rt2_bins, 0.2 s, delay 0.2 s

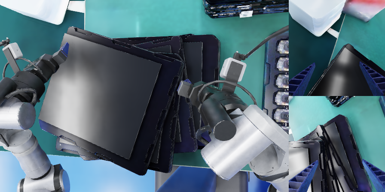R 350 -130 186, 42 27 -87, -31 -85 -42, 103. L 468 339 180, 72 4 -69, 29 -92 25, 103. Camera 309 -203 924, 2 31 -95, 1 -95 -31

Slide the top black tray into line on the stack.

0 120 135 126 134 145 106 0 121 138 127 118 144 141 0
